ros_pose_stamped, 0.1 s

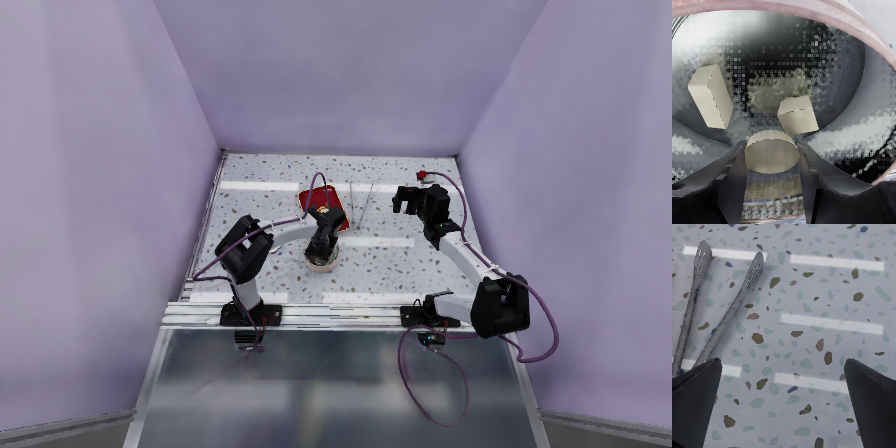R 376 -227 182, 91 18 -38, 16 -98 -8, 88. L 190 81 38, 4 -7 -100, -36 -93 5, 35. Camera -177 48 959, 49 -3 -87, 0 -100 3
right_pose: {position: {x: 0.3761, y: -0.2272, z: 0.1821}, orientation: {x: -0.830, y: -0.046, z: -0.551, w: 0.077}}
right_gripper: {position: 0.0876}
left_pose: {position: {x: 0.1902, y: 0.0808, z: 0.0380}, orientation: {x: 0.982, y: -0.183, z: 0.029, w: 0.031}}
left_gripper: {position: 0.0353}

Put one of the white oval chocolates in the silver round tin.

right_pose: {position: {x: 0.3761, y: -0.2273, z: 0.1822}, orientation: {x: -0.830, y: -0.046, z: -0.551, w: 0.077}}
left_pose: {position: {x: 0.1939, y: 0.0895, z: 0.0354}, orientation: {x: 0.982, y: -0.184, z: 0.034, w: 0.003}}
left_gripper: {position: 0.0503}
